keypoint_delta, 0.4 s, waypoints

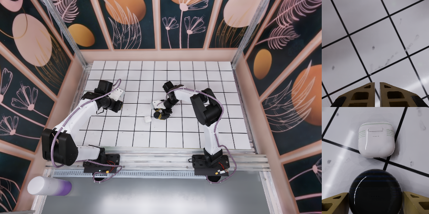R -35 916 468, -60 77 -24, -32 4 95, 50. L -264 818 476, 21 91 37, 89 -2 -46, 0. Camera 947, -2 87 49, 100 2 0

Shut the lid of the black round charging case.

R499473499489497514496492490 L496508497492502500492501499
